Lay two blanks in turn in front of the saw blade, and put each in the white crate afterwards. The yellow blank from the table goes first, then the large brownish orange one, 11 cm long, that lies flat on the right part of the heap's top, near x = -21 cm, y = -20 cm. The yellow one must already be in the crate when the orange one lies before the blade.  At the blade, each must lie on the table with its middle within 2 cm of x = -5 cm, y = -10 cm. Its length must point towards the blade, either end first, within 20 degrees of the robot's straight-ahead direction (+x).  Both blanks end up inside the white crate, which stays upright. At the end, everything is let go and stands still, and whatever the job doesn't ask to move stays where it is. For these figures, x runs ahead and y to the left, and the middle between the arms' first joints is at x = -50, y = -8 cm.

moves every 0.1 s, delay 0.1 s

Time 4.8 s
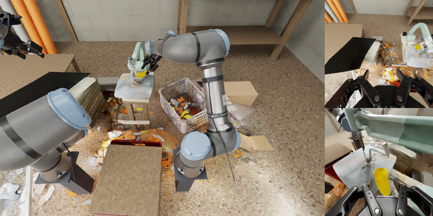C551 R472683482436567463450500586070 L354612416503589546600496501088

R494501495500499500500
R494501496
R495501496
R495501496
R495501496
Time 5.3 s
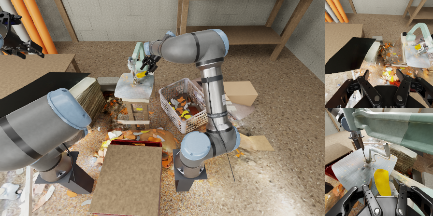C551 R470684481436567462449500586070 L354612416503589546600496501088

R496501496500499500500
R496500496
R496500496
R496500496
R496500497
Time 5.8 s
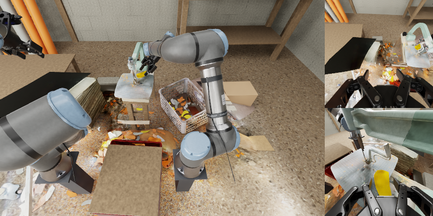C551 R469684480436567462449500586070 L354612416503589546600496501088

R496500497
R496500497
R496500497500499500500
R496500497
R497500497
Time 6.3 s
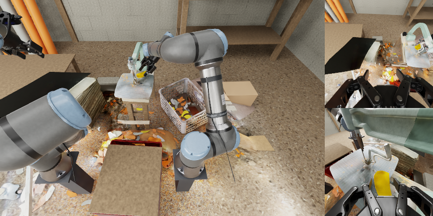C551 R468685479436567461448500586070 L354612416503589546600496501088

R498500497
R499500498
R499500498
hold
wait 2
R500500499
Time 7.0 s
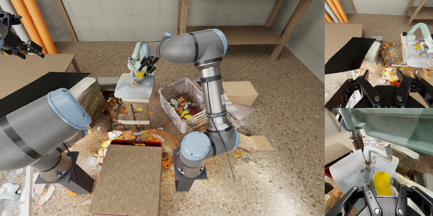C551 R467685479437567461448500585070 L354612416503589546600496501088

R500501500
R500502500
R500503501
R500504501
R500504501
R501505501
R501506501
R501507501
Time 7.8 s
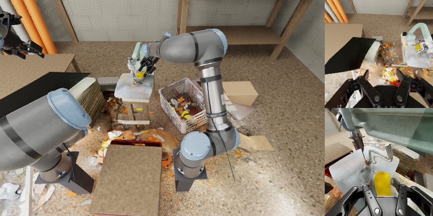C551 R467685478437567461448500585070 L354612416503589546600496501088

R501507501
R500507501
R500507501
R500507501
R501507500
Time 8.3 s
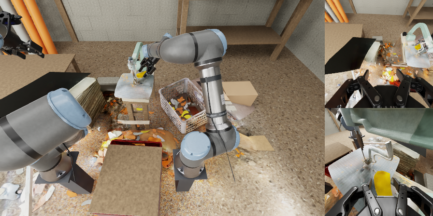C551 R467687478437567461447500585070 L354612416503589546600496501088

R501507500
R501507500
R500500500
hold
R500499500
R501498500
R501497500
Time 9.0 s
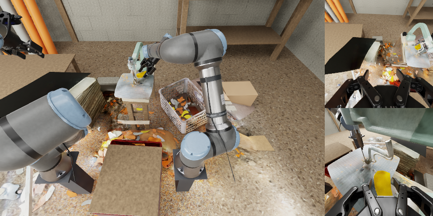C551 R467687478437567461448500585070 L354612416503589546600496501088

R501497501
R500497502
R500498502
R500499502
hold
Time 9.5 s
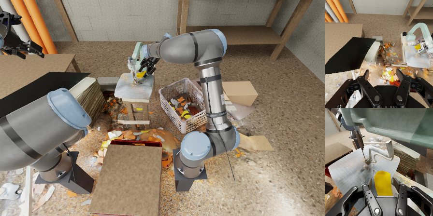C551 R467686478437567461447500585070 L354612416503589546600496501088

hold
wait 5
R500501500500500500460
R500501500500500500460
R500501499500500500460
R500500500
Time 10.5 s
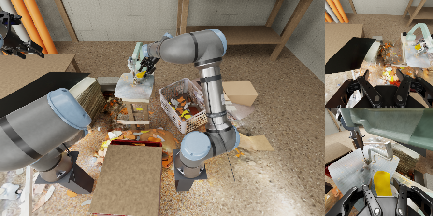C551 R467686479437567461448500585065 L354612416503589546600496501088

R500500499500500500460
R500500499500500500460
R510489498500505500460
R521479497500511500460
R529470491500519500490
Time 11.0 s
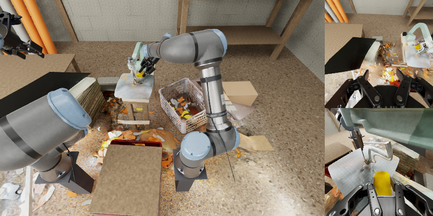C551 R468686478436567462449500586052 L354612416503589546600496501088

R533464486500525500490
R532463478500529500490
R530464471500531500490
R527465467500532501490
R524467464500533501490
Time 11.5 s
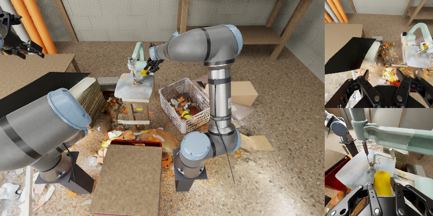C551 R477677474429567479471500596052 L354612416503589546600496501088

R519472467500529501490
R515478471500526501490
R512482474501523500490
R509486479501519500490
R507488479501518500490
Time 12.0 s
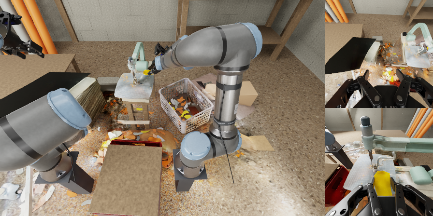C551 R482670465426567500501500600052 L354612416503589546600496501088

R506490480500518500490
R505490479500518500490
R504492482500516501490
R503493481500516501490
R502494481501517501490
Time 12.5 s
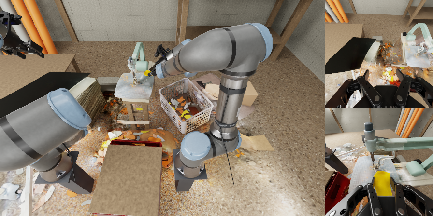C551 R484667459427567514519500598052 L354612416503589546600496501088

R502494479501518500490
R501495483501515500490
R501496482500516500490
R500496481500517500490
R500497479500519500490
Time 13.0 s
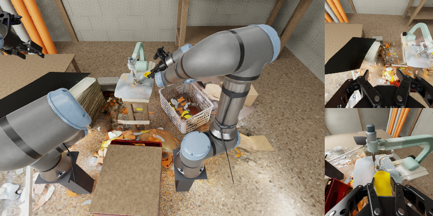C551 R485666453431567526536500593052 L354612416503589546600496501088

R500497483500515500490
R499498483500516501490
R499498483501515501490
R499498483501516501490
R499498483501515500490
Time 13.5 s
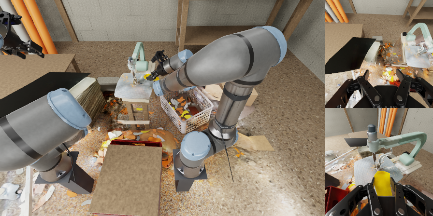C551 R485666448436567538551500586052 L354612416503589546600496501088

R500498484500514500490
R500498485500513500490
R500498486500512500490
R499498487500512500490
R499498488501511500490
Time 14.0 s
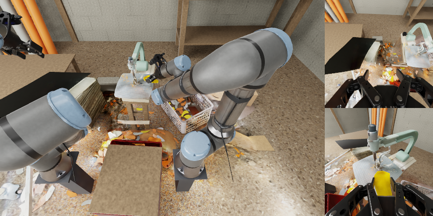C551 R485666443443567547563500577052 L354612416503589546600496501088

R499498489501510500490
R500498491501508501490
R500498492500507501490
R500499492500506501490
R500499493500506500490
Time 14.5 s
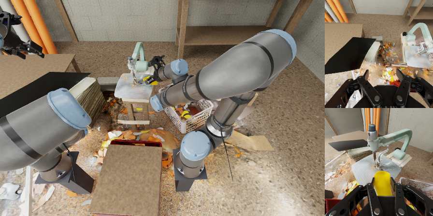C551 R484666440448567552571500571052 L354612416503589546600496501088

R499499493500505500490
R499499494500505500490
R499499494500505500490
R500499495500504500490
R500499495500504500490
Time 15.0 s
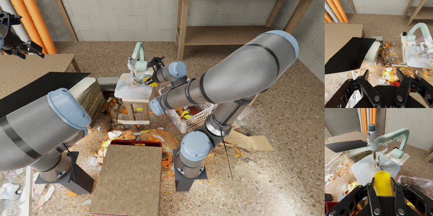C551 R484665438451567555575500567052 L354612416503589546600496501088

R500499495500504500490
R500499495500504500490
R500499495500503500490
R500499496500503500490
R500499496500503500490
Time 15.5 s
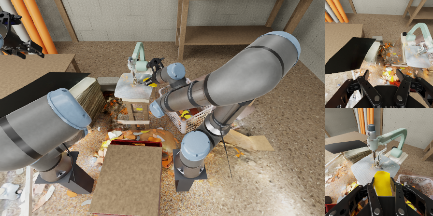C551 R484665437453567557577500564052 L354612416503589546600496501088

R500500496500503500490
R499500496500504500490
R499500496500504500490
R499499497
R500499497
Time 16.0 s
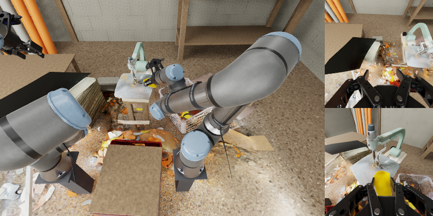C551 R484665436455567559579500561052 L354612416503589546600496501088

R500499498
hold
hold
hold
hold
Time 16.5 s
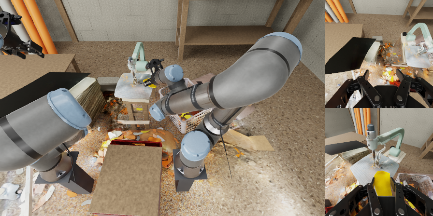C551 R484665435456567560580500559052 L354612416503589546600496501088

R499501500
R496506502498503500490
R492512505496507499490
R486520507493512499490
R480526510491518498490
R475532510491522497490
R471535510492526497490
R467536509494528496490
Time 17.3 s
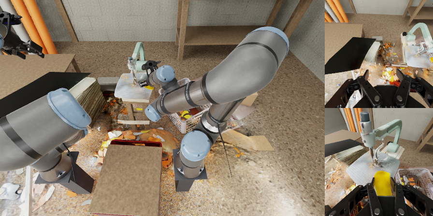C551 R480672437465572560588503548052 L354612416503589546600496501088

R464534507497529497490
R461531505501529497490
R460527503504528498490
R460522501507525499490
R461517499509522499490
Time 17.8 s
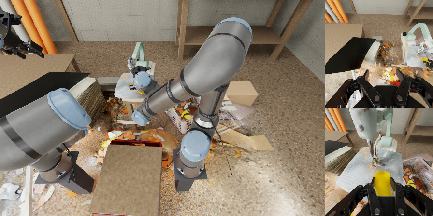C551 R470682439486575565598501520052 L354612416503589546600496501088

R464512497510519500490
R469508496509515501490
R476505497508510501490
R484503498505506501490
R490502499503503500490
